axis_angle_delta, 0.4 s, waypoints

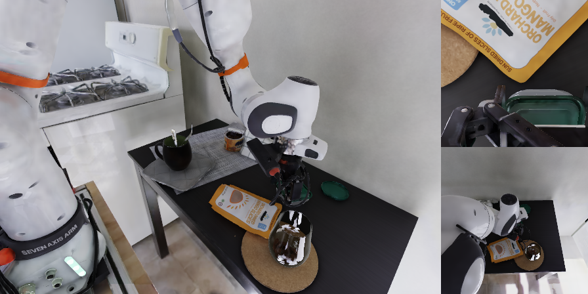R 527 -175 34, 0 0 -100, 45 89 0, 87. Camera 71 -422 511, 55 64 -54, 76 -65 1

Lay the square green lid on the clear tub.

position: 0.3 -0.1 0.0; rotation: 0.29 -0.08 0.95 0.4; gripper: 7.2
